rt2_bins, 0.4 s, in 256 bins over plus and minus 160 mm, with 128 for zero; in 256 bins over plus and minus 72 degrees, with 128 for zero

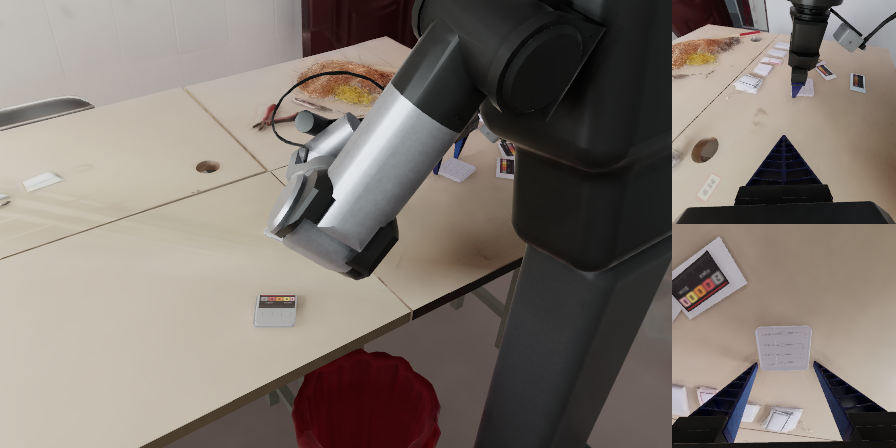R 409 -168 14, 0 0 -100, -30 95 0, 82. L 371 10 73, 33 -78 -54, -92 -39 1, 0. Camera -401 645 727, 66 -42 -62, -54 -84 1

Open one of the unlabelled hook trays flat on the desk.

0 128 128 131 128 128 128 53 128 128 128 128 128 128 255
